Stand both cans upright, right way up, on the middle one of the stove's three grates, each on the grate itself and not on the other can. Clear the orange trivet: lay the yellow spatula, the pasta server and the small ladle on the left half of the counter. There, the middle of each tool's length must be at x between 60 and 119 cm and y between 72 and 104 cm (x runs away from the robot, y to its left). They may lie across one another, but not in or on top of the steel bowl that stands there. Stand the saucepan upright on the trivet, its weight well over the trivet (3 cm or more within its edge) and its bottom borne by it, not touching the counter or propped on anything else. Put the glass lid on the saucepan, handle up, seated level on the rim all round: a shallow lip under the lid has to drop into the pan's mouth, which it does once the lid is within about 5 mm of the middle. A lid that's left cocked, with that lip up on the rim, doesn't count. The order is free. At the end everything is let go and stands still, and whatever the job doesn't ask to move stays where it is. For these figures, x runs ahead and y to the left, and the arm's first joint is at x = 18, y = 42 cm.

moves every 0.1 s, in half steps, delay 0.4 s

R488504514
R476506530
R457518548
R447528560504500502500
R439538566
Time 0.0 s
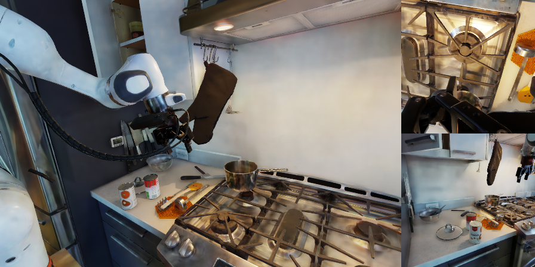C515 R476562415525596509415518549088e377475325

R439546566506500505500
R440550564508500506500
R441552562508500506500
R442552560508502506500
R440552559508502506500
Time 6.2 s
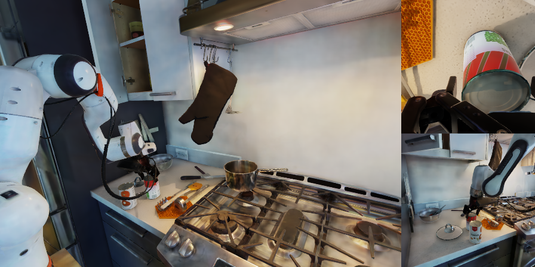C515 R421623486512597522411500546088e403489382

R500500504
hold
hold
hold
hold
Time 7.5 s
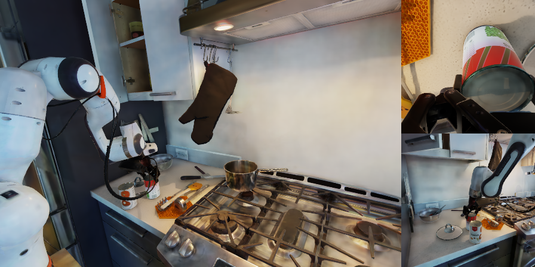C515 R422624487512597523411500546075e404490383

hold
hold
hold
hold
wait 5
R497502496
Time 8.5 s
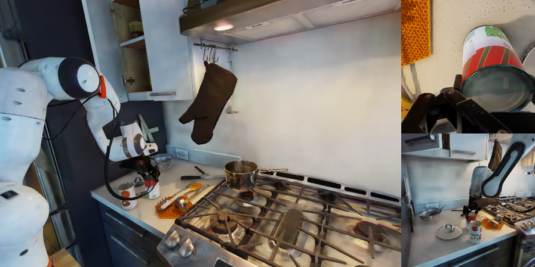C515 R422624487511597523411500546075e404490383

hold
hold
hold
hold
hold
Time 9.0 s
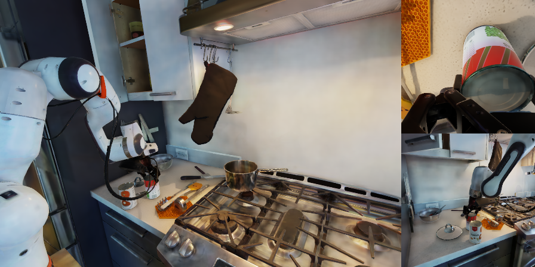C515 R422624487511597523411499546075e404490383

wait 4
R501484507503500499490
R503468515505500498490
R510442512506500496490
R516414508506500496490
R535398493506500496490
R557386477505500494490
R575386460504500493490
R580392449504500493490
R580400445504500493490
R578406444504500493490
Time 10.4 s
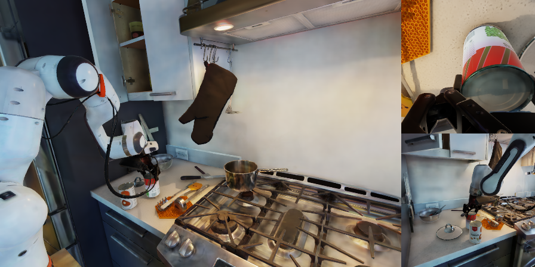C515 R424619487509597524411497546075e404488380

R576410444504500493490
R575410446504498493490
R578412445504498493490
R580414445504500493490
R579416446505500491490
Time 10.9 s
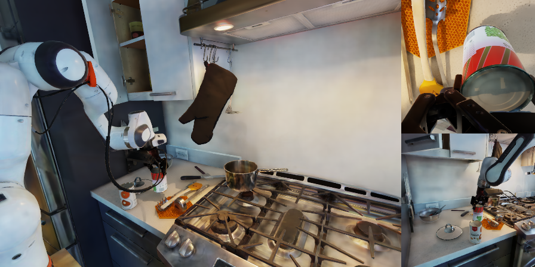C515 R438609478510597523411498546075e403482370

R582420445505500491490
R583424444504500493490
R586426443504500493490
R588430442504500493490
R588434442504500493490
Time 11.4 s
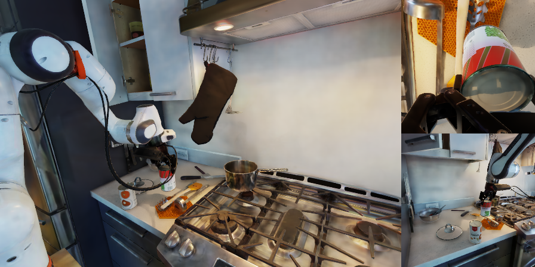C515 R450603469510597523411498546075e402479364

R587438444504500493490
R587442444504500493490
R587446444505500494490
R586448445505500494490
R587450444504500493490
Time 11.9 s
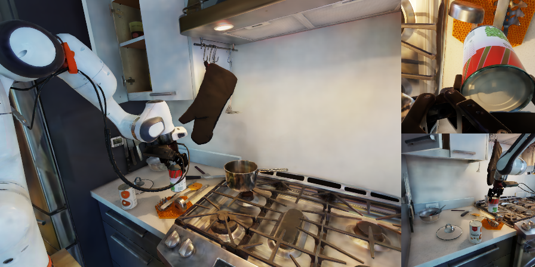C515 R466599457511597523411499546075e402478359

R589452445504500493490
R587452448503500495490
R589454449503500495490
R593456451503500495490
R597458455505500496490
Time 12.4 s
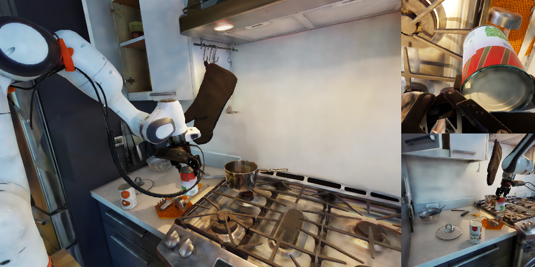C515 R479599447511597523411499546075e404477357

R601462457505500496490
R604466459505500496490
R603468461503500495490
R606470460503500495490
R606468460503500495490
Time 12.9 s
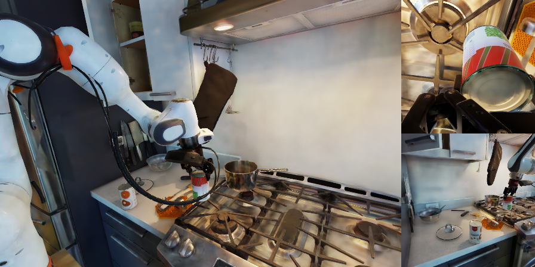C515 R492599435511597523411499546075e406478355

R606468460503500495490
R607466458
R610464457
R610462457
R611462456
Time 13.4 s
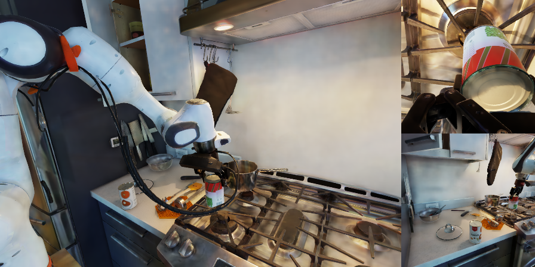C515 R506600424511597523411499546075e412479355

R611462456
R609462455
R611462456
R611462454
R611464454
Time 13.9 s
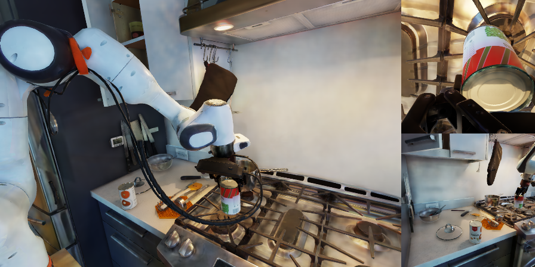C515 R520601414511597523411499546075e419482355

R612468452
R612474452
R612478452
R611486454
R609490455
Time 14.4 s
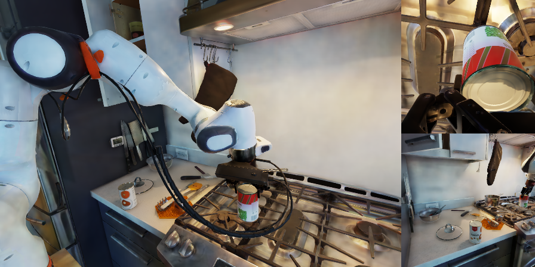C515 R534602404511597523411499546075e427486355

R587484471
R577488477
R570490482
R560484488
R552486491
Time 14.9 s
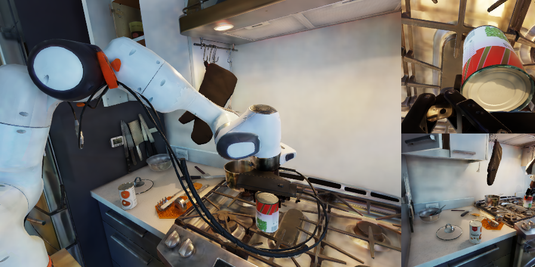C515 R548606394511597524411499546075e436492354

R543486495
R538478500
R534478499498500495490
R529482497
R527488496
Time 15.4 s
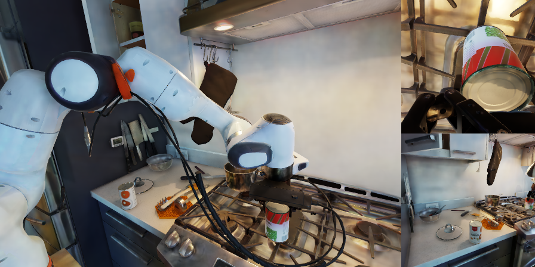C515 R554612390510597524411498546075e442497354

R525488495
R523494494497500496490
R520498492
R518504491496498498490
R518504491
R518504491
R518504491
R518504491
R518504491
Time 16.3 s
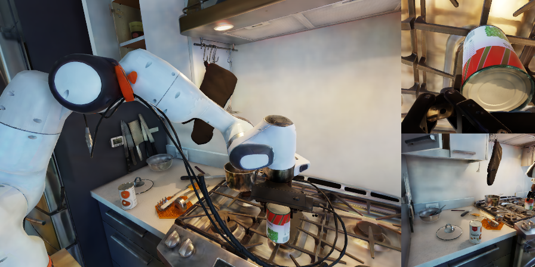C515 R555612391511596524411498546075e443498355

R518504491
R518504491
R518504491
R518504491
R518504491496500498514
R518504491496500498512
R518504491496500498512
R520498492496500498506
R522488493
R521482495
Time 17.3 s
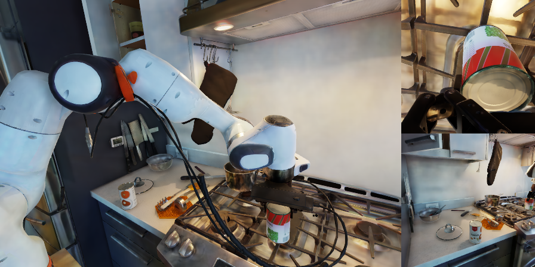C515 R555613391510597524411498546082e443498355

R511484497
R504490497
R499494497
R496498498
R496498498
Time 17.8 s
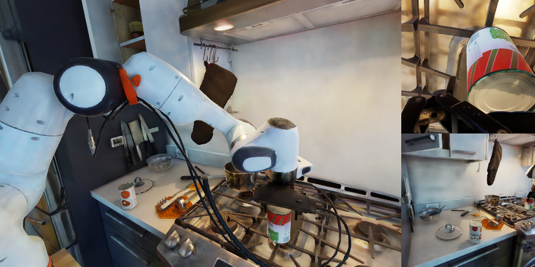C515 R557614390511597524411499546088e444499355

hold
hold
hold
hold
hold
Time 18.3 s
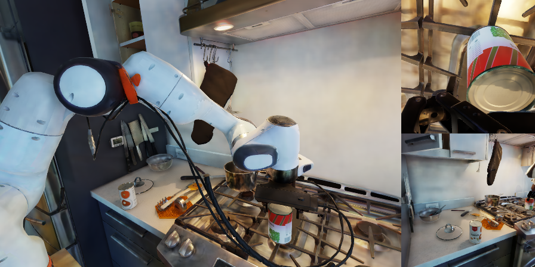C515 R558613390511597523411500545088e444499355

hold
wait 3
R491482491
R488466480
R475446469
R466430462
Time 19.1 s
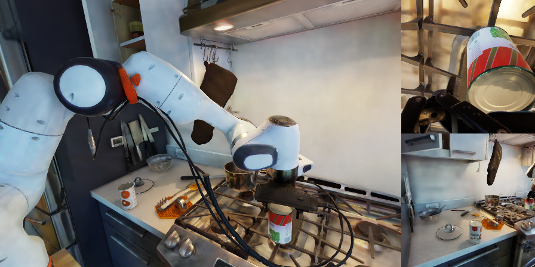C515 R557613389511597522411500546088e444499355

R439438475
R414452492
R393470510
R383484521
R384490528
R388492530
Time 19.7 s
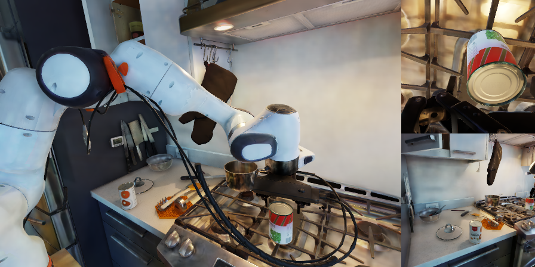C515 R555604385511597522411500546088e439494353

R391494529
R393494528501500494500
R395496529501500494500
R397498530501500494500
R398500533501502494500
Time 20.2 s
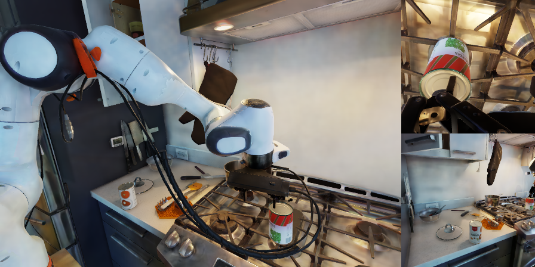C515 R535601390508597522411497545088e426485352

R399502534502502492500
R402504533500502491500
R402504533500500491500
R402504533499500493500
R405504532501500494500
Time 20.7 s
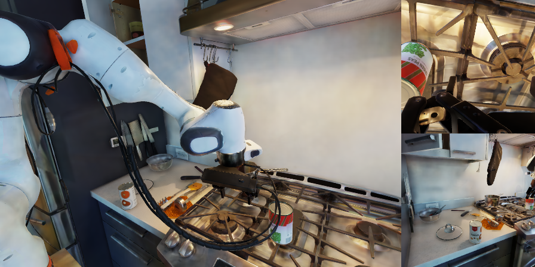C515 R519601396508597523411497545088e416480350

R405502532501502494500
R406502530502502492500
R408502531502502492500
R408500531502500492500
R406500530502500492500
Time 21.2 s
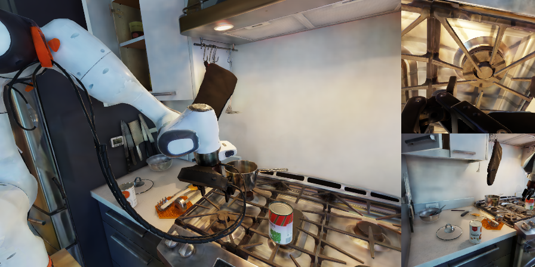C515 R501603404508597522411497545088e406476349

R408498529502502492500
R409498528502502492500
R409498528502502492500
R412498527502502492500
R410498526502502492500
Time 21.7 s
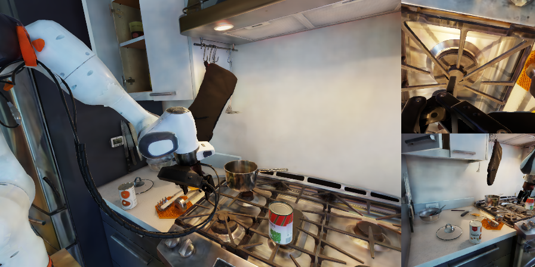C515 R485604411508597522411497545088e398475347

R409498528502500492500
R412498527502500492500
R412498527503500490500
R414498528503502490500
R415498526502502492500
